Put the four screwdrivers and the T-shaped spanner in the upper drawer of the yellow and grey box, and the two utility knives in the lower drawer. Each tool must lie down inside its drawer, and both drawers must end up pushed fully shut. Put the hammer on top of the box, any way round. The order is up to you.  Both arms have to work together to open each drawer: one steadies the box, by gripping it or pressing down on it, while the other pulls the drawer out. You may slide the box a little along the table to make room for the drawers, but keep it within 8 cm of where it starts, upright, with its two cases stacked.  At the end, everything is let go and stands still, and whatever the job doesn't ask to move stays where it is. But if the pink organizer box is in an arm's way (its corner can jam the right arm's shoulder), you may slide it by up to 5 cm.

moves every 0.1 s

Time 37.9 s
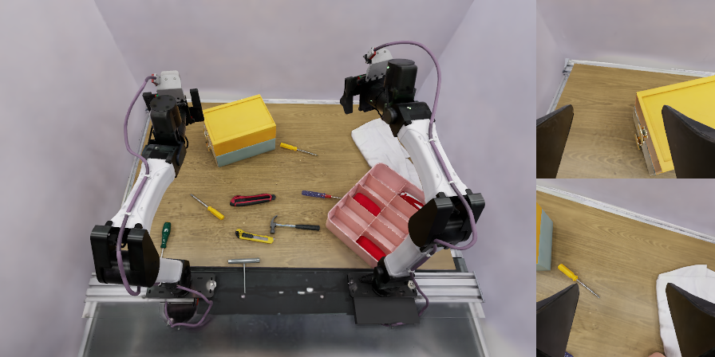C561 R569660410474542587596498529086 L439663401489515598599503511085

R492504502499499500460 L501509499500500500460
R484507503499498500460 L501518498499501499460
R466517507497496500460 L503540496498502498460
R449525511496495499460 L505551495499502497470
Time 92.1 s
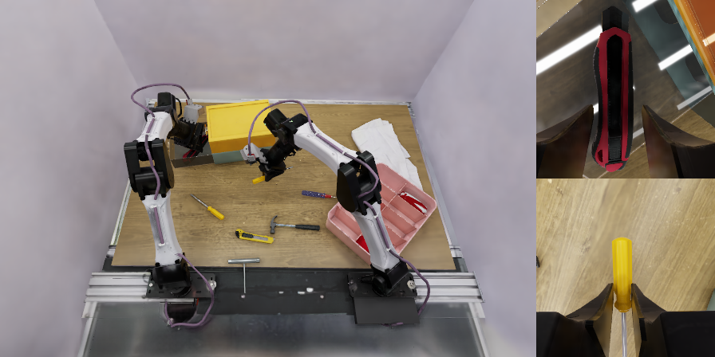C561 R499721371441576473461503592017 L435733412540586532585478452046

R500502501 L499500504
L499496503
L498491502
L497476501
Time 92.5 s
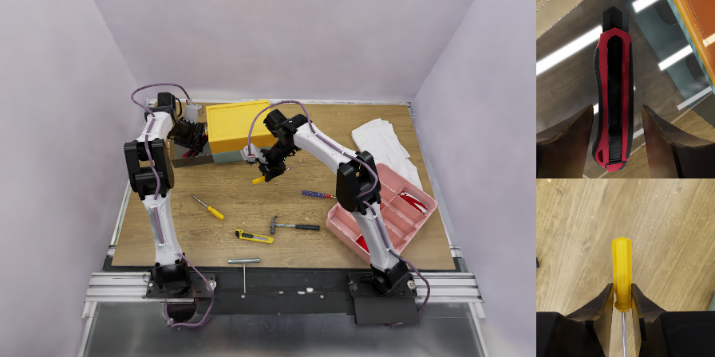C561 R499721371441576473461503592017 L435733412540586532585478452046

L497461501
L497445501
L498436500
L500438488499503500500
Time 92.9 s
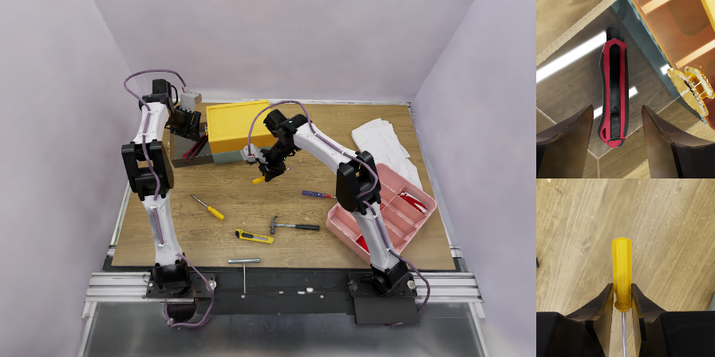C561 R499721371441576473461503592017 L435718415540584536585481451046

L502445476497505501500
L508461451495511502500
L513471435496517503500
L517478424498522504500
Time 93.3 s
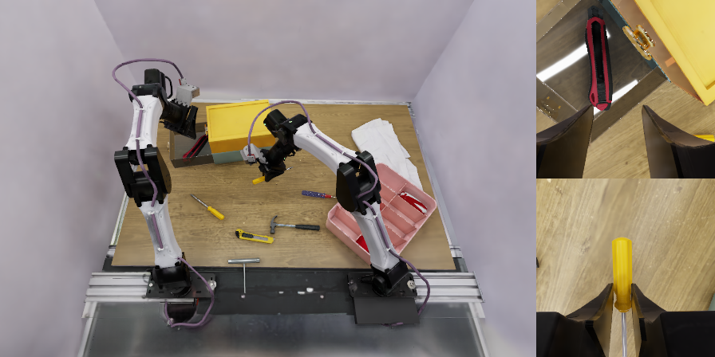C561 R499721371441576473461503592017 L435703404540586533582483445046

L520481424499525505500
L523485428500527504500
L524489429500527504500
L523494427498527504500
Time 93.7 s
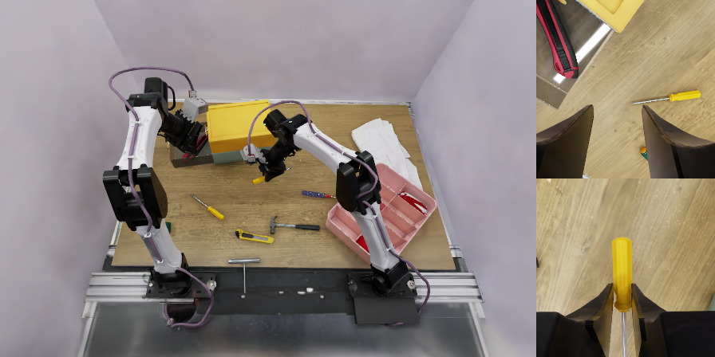C561 R499721371441576473461503592017 L441694383541587527568490428046

L522494426498527504500
L525497426498528504500
L528502425498529505500
L532512427497530506500
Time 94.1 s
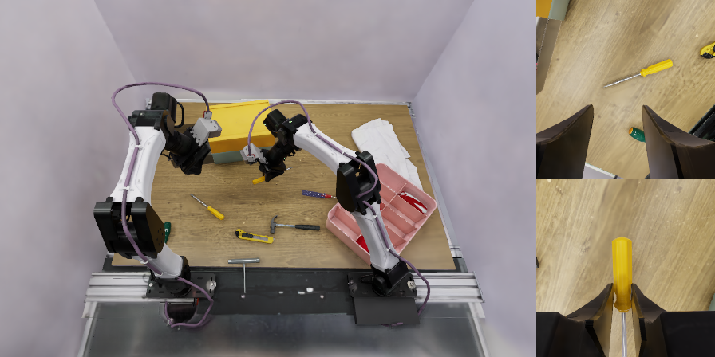C561 R499721371441576473461503592017 L449689362543588519548496412046

L535519430497530507500
L537529436496528507500
L538535441496526507500
L540542451497524507500
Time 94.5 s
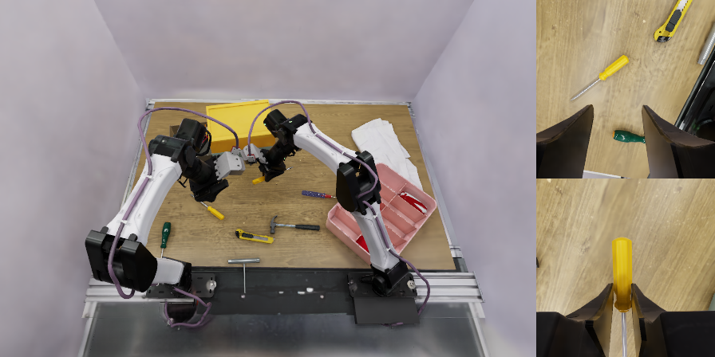C561 R499721371441576473461503592017 L462694342542590506519498402046

L543546460499523507500
L545550467500520506500
L546553472500518506500
L546553474501517506500
